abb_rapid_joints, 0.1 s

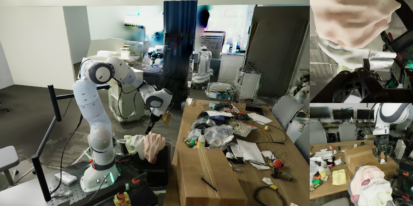R joints -18 -13 23 -148 25 118 -147, 348 100 478, -28 26 -92, -68 -73 0, 41. Camera -205 -900 1215, 48 78 -41, 85 -52 0
MoveAbsJ [-18.0,-12.9,23.4,-147.8,24.9,118.1,-147.4], vmax, fine, tool0;
g_MoveTo 41.4;

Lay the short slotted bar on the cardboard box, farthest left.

MoveAbsJ [-21.0,-5.1,21.8,-142.0,24.0,121.2,-142.8], vmax, fine, tool0;
g_MoveTo 1.5;
